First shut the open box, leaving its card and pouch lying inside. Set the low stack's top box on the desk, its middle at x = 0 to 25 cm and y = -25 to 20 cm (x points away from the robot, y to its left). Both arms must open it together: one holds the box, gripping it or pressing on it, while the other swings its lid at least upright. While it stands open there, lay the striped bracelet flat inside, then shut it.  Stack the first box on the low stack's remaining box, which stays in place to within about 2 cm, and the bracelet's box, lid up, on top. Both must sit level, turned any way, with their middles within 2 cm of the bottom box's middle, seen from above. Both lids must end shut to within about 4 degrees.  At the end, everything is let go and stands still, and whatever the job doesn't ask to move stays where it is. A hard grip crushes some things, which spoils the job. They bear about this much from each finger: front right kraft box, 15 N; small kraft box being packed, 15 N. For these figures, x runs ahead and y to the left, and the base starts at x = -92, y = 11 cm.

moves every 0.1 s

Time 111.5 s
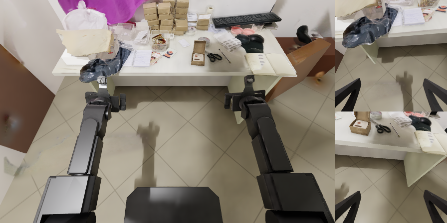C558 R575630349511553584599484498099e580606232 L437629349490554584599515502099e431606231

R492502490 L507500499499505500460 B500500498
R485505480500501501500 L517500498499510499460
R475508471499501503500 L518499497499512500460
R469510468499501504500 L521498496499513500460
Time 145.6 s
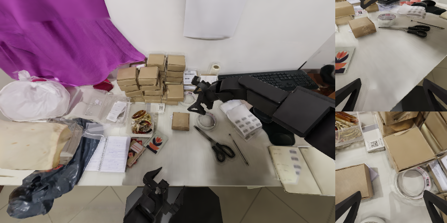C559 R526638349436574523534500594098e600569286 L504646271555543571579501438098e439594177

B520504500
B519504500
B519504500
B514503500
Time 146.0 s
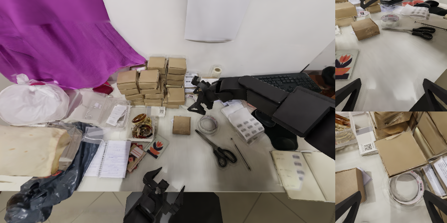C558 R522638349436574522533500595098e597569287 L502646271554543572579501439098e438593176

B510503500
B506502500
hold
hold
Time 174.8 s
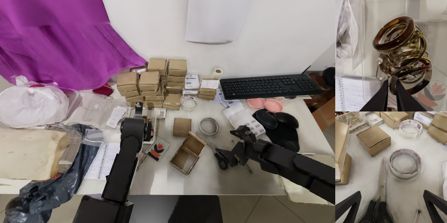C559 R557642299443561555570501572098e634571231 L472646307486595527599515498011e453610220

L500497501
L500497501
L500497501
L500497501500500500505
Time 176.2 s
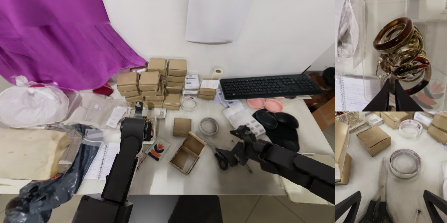C559 R557642299443561555570501572098e634571231 L472645307486595527599515498008e453610220

hold
hold
hold
L499497500
L499494500
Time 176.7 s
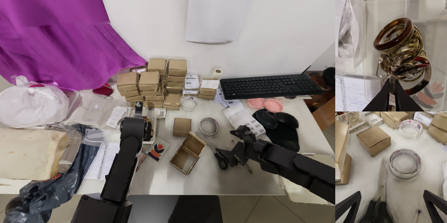C559 R557642299443561555570501572098e634571231 L472644307486595527599515498008e452610220

L500486501
L499480501
L503467500502502500500
L507458497503505500500
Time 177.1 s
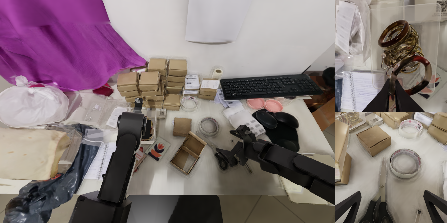C559 R557642299443561555570501572098e634571231 L472635307484595527598518492008e454610220

L516469491505508497500
L528488480504508491500
L517506473503515500500
L520506474503516499500e472499476
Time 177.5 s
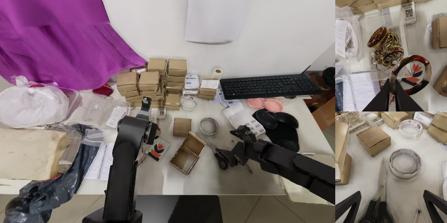C559 R557642299443561555570501572098e634571231 L481629301496593536597513477008e463610211

L525503477504516498500e472498482
L521503478505517500500
L524505475503516499500
L525505475503516499500
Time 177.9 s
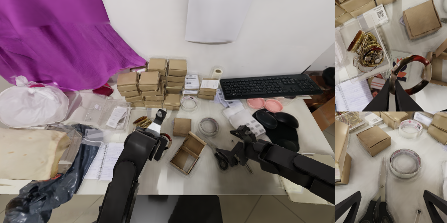C559 R557642299443561555570501572098e634571231 L491630294507590542589514457008e455609205

L528508477502514499500
L528511479501511499500
L526512482501509499500e493498495
L522514485499506500500e494499498
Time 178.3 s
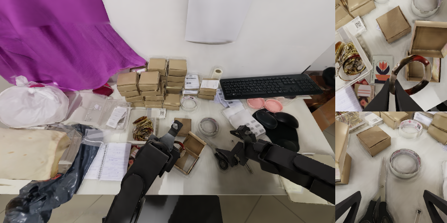C559 R557642299443561555570501572098e634571231 L501630289516588546583513446008e453608201

L516517487498505502500
L514515490498503502500
L512514490498502501500
L512512490
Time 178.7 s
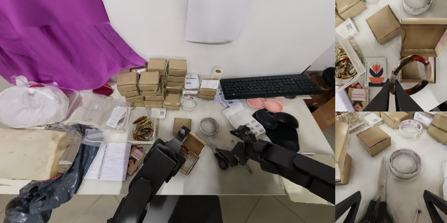C559 R557642299443561555570501572098e634571231 L506633287517587546580515442008e452608202

L511511490497501501500
L511510492e499501503
L510510493e496501505
L510511492498503501500
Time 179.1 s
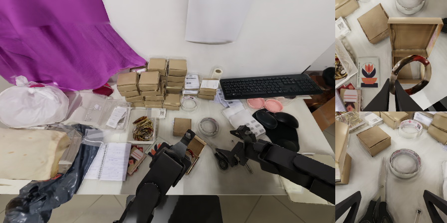C559 R557642299443561555570501572098e634571231 L510635284517588544580514441008e453608201

L505510495
L502508497
L501507498
L501507498
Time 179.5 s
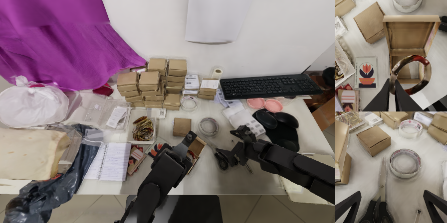C559 R557642299443561555570501572098e634571231 L511636283518588544579514440008e453608202

L501507497
L500504498
L500502499
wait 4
L500503501500499500500
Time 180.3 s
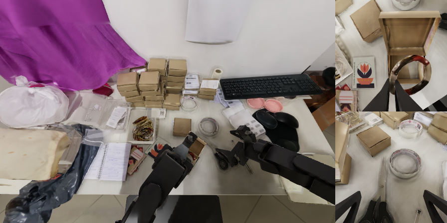C559 R557642299443561555570501572098e634571231 L511638283517589543579513440008e453608202

L500506502501497500500
L500508502500497500500
L502508500499497500500e500501503
L502507502499496500500e499501505
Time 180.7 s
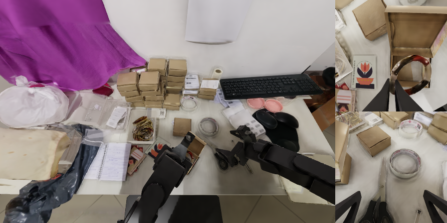C559 R557642299443561555570501572098e634571231 L511640284514589544582514444008e453609202

L504506502500498500500
L501507503
L501508501500495500500
L502507501500492500500
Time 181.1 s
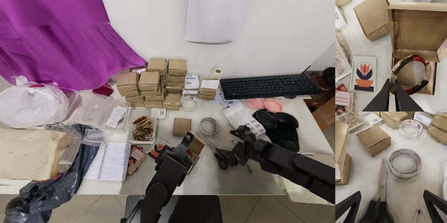C559 R557642299443561555570501572098e634571231 L510643286511588546584516449008e453609203

L505506498499493499500e507501501
L505505499499496499500e500501506
L504508498
L500508500
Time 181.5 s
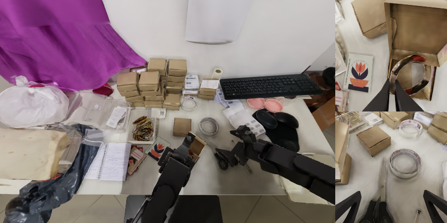C559 R557642299443561555570501572098e634571231 L512645285510588546587515453008e454609204

L499506499
L497506496
L497505496e489500503
L498506496e489500505
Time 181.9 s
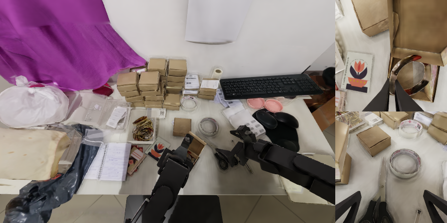C559 R557642299443561555570501572098e634571231 L511647284510588546587515454008e453609204

L500507498
L501506500
L501506500
L501507500
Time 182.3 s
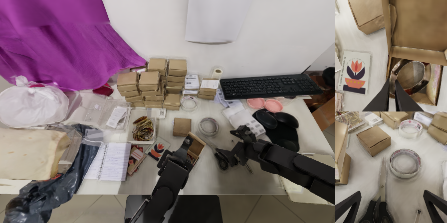C559 R557642299443561555570501572098e634571231 L511649284510588546587515453008e451609205

L501507500
L500507500
L500506501e495501507
L500503501e495501507
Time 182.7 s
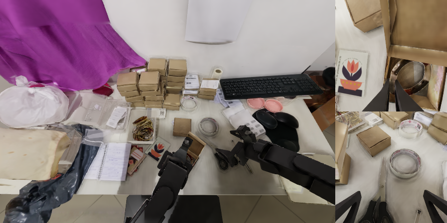C559 R557642299443561555570501572098e634571231 L511652284510588546587515453008e451609206

hold
hold
L501501498
L501501498
L501501499
hold
L501501499
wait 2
L501501499500500499514
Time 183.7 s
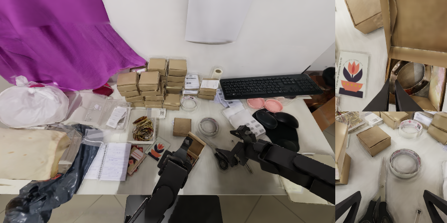C559 R557642299443561555570501572098e634571231 L511652284510588546587515453008e450609207

L500501499500500499507
hold
L499498501
L499498501
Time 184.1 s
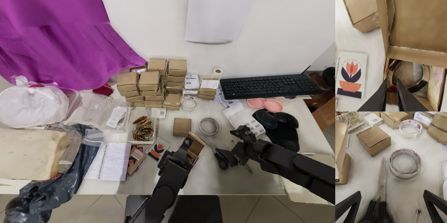C559 R557642299443561555570501572098e634571231 L511653284510588546587514453015e450609207

L499498501
L499498502
L499497501
L499495501
L497487499
L496477497
L496479494505503495500
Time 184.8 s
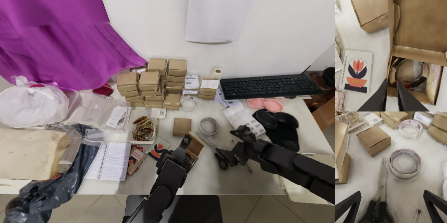C559 R557642299443561555570501572098e634571231 L510648284511588547587514453015e448609206

L497486488508507490500
L493495479506508490500
L492494481507507491500
L496492485507507491500
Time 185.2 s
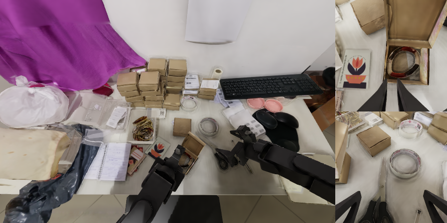C559 R557642299443561555570501572098e634571231 L508646278529580553583507445015e437605200

L496493487506506492500
L497494488505505494500
L499496492502503497500
L500496493502502496500
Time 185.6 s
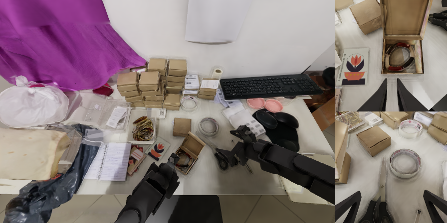C559 R557642299443561555570501572098e634571231 L506645275536575556581505441015e430603197

L501494494503503494500
L497496490502504496500
L497496491504503496500
L499495493503503496500
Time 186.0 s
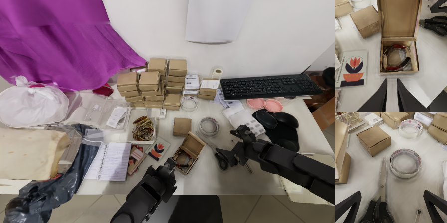C559 R557642299443561555570501572098e634571231 L506644273545568558578502437015e425600196

L500498494
L500497499
L502495500
L502496500
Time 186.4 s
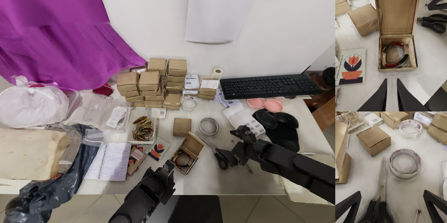C559 R557642299443561555570501572098e634571231 L506644272545568557577502437015e424600195

L502496500
L501497499
L501498499
hold
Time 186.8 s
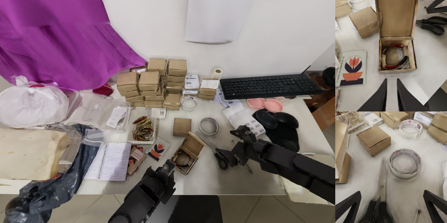C559 R557642299443561555570501572098e634571231 L506643272546568558577502436015e424600195

hold
hold
hold
hold
hold
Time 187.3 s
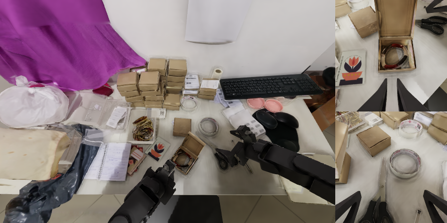C559 R557642299443561555570501572098e634571231 L506643272546568557577502436015e424600195

L500502499501500499540
L501504498502500498540
L501510496502500498540
L500514495502500498540
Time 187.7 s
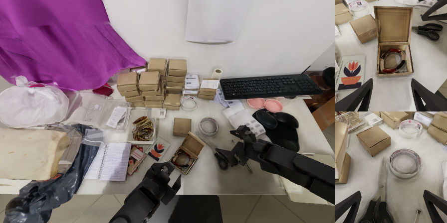C559 R557642299443561555570501572098e634571231 L508642272550562561577501436069e424599194

R495501504 L499520494502501499539
R489502507500501500500 L499521494502501499522
R484502510 L500523497501500500507
R483503508500501501500 L502523499500500500500
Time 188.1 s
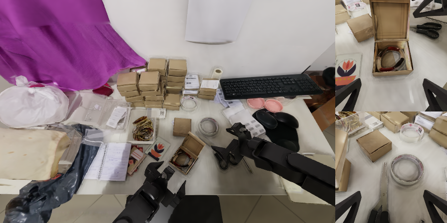C559 R552641302443561556571501571098e631574232 L508647271553557563576501435098e424599194

R487503509 L505522503
R490504508 L507519507
R495504505 L507512507
R498505503 L507508509
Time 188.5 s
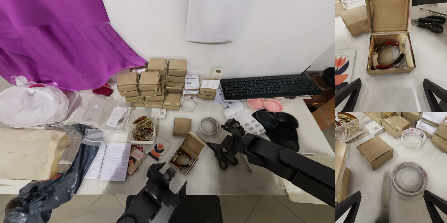C559 R548641305443560556571501571098e629577234 L509652271553558563576501435098e426600195

R499506501 L506508508
R498505502 L508507509
R498504502 L507506509
R499505502 L506507506
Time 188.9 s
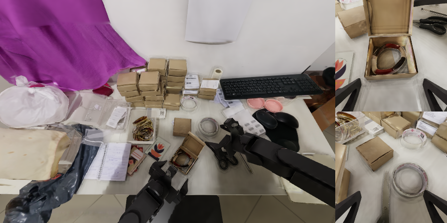C559 R547641305443560556571501571098e628577235 L511653273553558563576501435098e427602197

R500505501 L506506507
R500505499 L507505508
R501505499 L507504508
R501505499 L505504505
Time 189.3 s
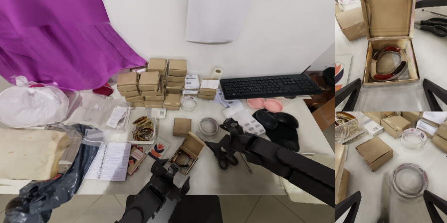C559 R547642306443561556571501570098e628578235 L513653275553557563576501435098e429603199

R501503499 L502504502
R500502500 L502504502
L502504502
L502502502
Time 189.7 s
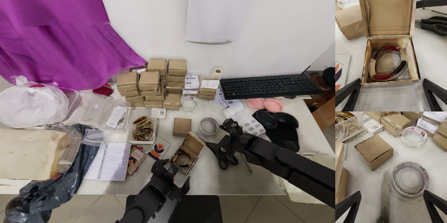C559 R547642305444561556571501570098e628578235 L513654275552558563576501436098e430603199

L501501502
hold
hold
hold
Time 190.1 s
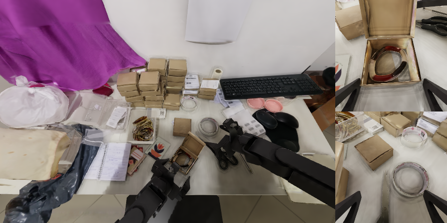C559 R547642305444561556571501570098e628578235 L513654276552558563576501436098e430603199

hold
L502500502500500500495
L503501503500500500495
L502501503500500500495
L501501501500500500495
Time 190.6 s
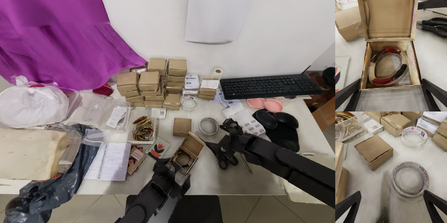C559 R547642306444561556571501570098e628578235 L514655277552558563577501436092e431604200

L500501499500500501495
L500501499500500501495
L500500499500500500495
L500500500500500500495
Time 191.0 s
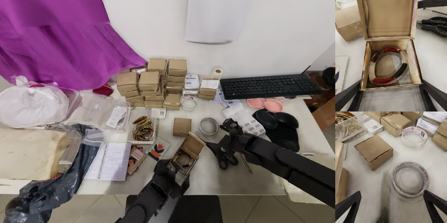C559 R547642306444561556571501570098e628578235 L514655277552558562576500436084e431604200

L499500500500500500495
L499500500500500500495
L499500500500500500495
hold
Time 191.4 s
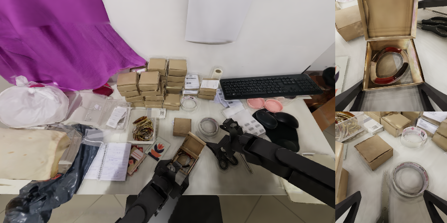C559 R547642306444561556571501570098e628578235 L514655277552558562576500436080e431604200

R494493496
R488487492
R475482481
R469485471500498503500
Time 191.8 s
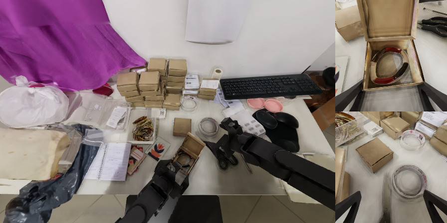C559 R546639305447562558572498569098e628578235 L514655277552558562576500436080e431604200

R469490468499498503500
R471498469499498503500
R474502473499499503500
R483503481
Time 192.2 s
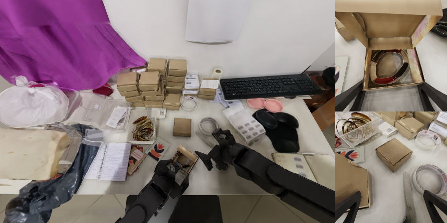C559 R536639295445562557572499570098e624583230 L514655277552558562577500436080e431604200

R484505483
R488508486
R489510485
R492512486
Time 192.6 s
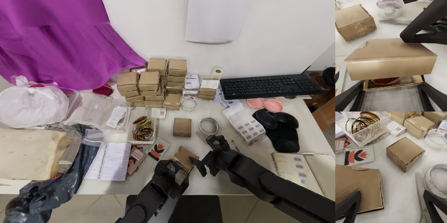C559 R531641291444561556571500570098e621586229 L514655277552558562577500436080e431604200

R497512491
R497512491
R497512490
R498508492
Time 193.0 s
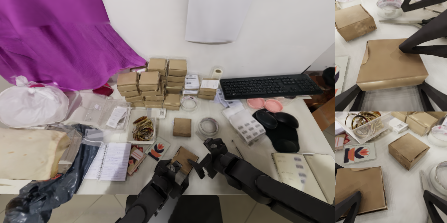C559 R530644290444561557571500570098e620587228 L514655277552558562577500436080e431604200

R499508493
R499509494
R498511493
R499510492
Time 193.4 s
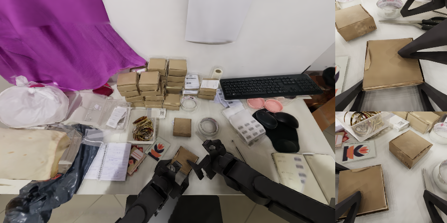C559 R530647289444561557571500570098e619588228 L514655277552558562577500436080e431604200

R499507493
R500505494
R500504494
R500504494
R500504494
R500504494
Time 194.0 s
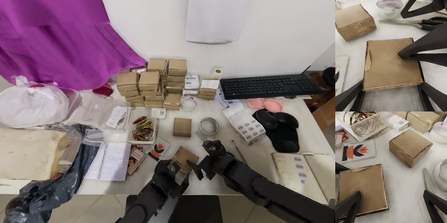C559 R530647289444560557572500570098e619588228 L514655277552558562577500436080e431604200

R500503495
R500503496
R500503496
R500503496
R501499495
R501495494
R508484508499496499500
R513473524499492498500
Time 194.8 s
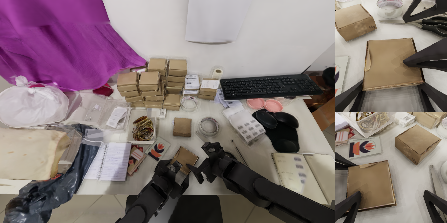C559 R529648286443563553570503572098e619588227 L514655277552558562576500436080e431604200

R517475541502488496500
R510481547504485497500
R507495541502485495500
R508504535500485494500
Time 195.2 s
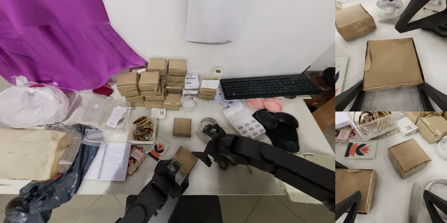C559 R532643299435567536549501587098e623581243 L514655277552558562576500436080e431604200

R506501525500492497500
R507499527501494497500
R500498520500490498500
R501497528501491497500
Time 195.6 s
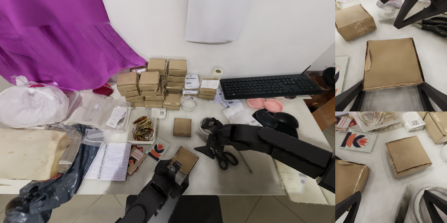C559 R533646304434571524536501593098e622578252 L514655277552558562576500436080e431604200

R502494523502496498500
R501496517501497499500
R500497513500495499500
R500495519502495499500
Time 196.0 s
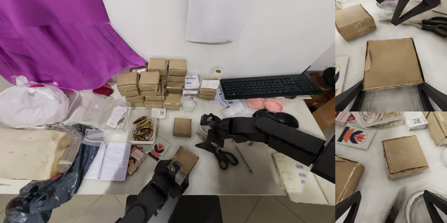C559 R534647308435573519529501596098e620576258 L514655277552558562576500436080e431604200

R500492520502496500500
R500495516501496499500
R500496516501496499500
R499494516502496500500
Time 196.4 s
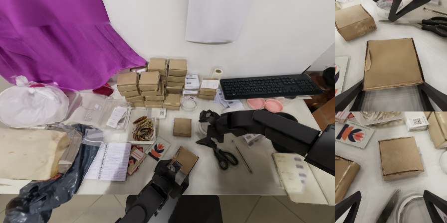C559 R534647311435574513522502597098e618575263 L514655277552558562576500436080e431604200

R500493514
R500493510
R499493507
R498493507
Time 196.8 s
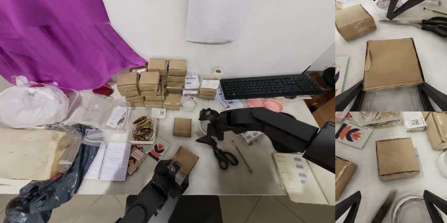C559 R534647313435575513521501598098e618575264 L514655277552558562576500436080e431604200

R499494506
R499496503
R499497501
R499498501
R500498501
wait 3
R496502502
R491505504
